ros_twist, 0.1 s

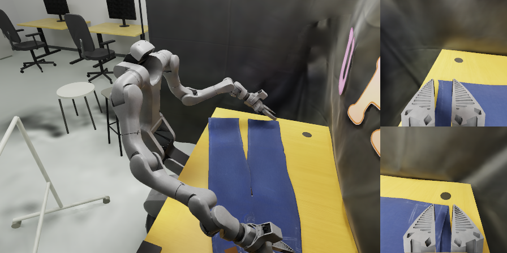R 494 -457 63, 81 16 -56, 20 -98 0, 57. L 399 518 64, 81 16 -56, 20 -98 0, 57. Base. Camera 282 -937 894, -26 78 -56, 95 32 0

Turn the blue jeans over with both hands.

right_twist: {linear: {x: -0.009, y: -0.014, z: -0.023}, angular: {x: 0.04, y: 0.06, z: 0.06}}
right_gripper: {position: 0.058}
left_twist: {linear: {x: -0.013, y: 0.035, z: -0.007}, angular: {x: 0.01, y: 0.02, z: 0.03}}
left_gripper: {position: 0.058}
cmd_vel: {linear: {x: 0.000, y: 0.000}, angular: {z: 0.00}}
